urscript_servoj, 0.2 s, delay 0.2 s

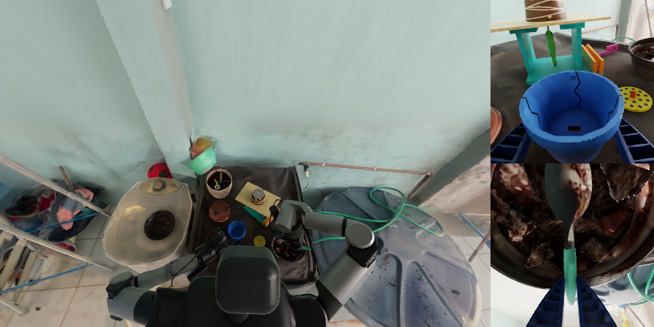R joints -110 -75 99 -120 -101 92 -98, 286 -301 76, -11 -36 -93, 96 -29 0, 13. L joints -17 63 -54 -126 -59 15 -8, 363 26 38, 63 -76 -16, -77 -63 -3, 80. Camera -51 -15 1063, 67 0 -75, 2 -100 1
servoj([-1.9190, -1.3123, 1.7349, -2.0892, -1.7573, 1.6125, -1.7134]) # right
rq_move(223) # right
servoj([-0.3029, 1.0921, -0.9349, -2.2034, -1.0242, 0.2578, -0.1429]) # left
rq_move(55) # left

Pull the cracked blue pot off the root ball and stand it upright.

rq_move(255) # right
servoj([-0.3195, 1.1018, -0.9739, -2.1985, -0.9845, 0.2824, -0.1214]) # left
rq_move(157) # left
